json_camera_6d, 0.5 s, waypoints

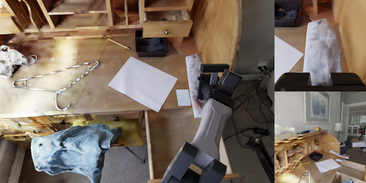R 269 -4 765, -3 -38 92, 100 -2 2, 4. Camera 912, 0 -49 -87
{"arm": {"position": [0.269, -0.004, 0.765], "rotation": [-0.012, -0.925, -0.380, 0.999, -0.022, 0.023], "gripper": 0.004}}

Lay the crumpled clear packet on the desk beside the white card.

{"arm": {"position": [0.293, -0.036, 0.811], "rotation": [-0.045, -0.916, -0.398, 0.997, -0.066, 0.041], "gripper": 0.000}}
